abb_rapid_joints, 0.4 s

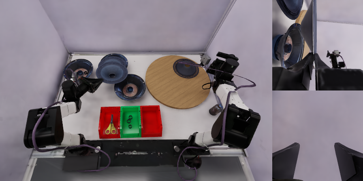R joints -22 84 56 15 1 -88, 426 -514 273, 90 -38 -23, 20 -12 97, 70. L joints 8 84 26 46 40 -83, 365 218 182, 83 -54 -15, 13 -9 99, 2. Camera -112 10 856, 51 -1 -86, -1 -100 0
T_ROB_R: MoveAbsJ [-21.5,83.8,55.7,14.8,1.4,-87.8], vmax, fine, tool0;
T_ROB_R: g_MoveTo 69.8;
T_ROB_L: MoveAbsJ [7.8,83.9,26.1,45.9,40.2,-82.6], vmax, fine, tool0;
T_ROB_L: g_MoveTo 2.0;

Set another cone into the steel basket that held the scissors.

T_ROB_R: g_MoveTo 70.4;
T_ROB_L: MoveAbsJ [3.6,88.4,22.6,52.6,50.6,-80.0], vmax, fine, tool0;
T_ROB_L: g_MoveTo 0.4;
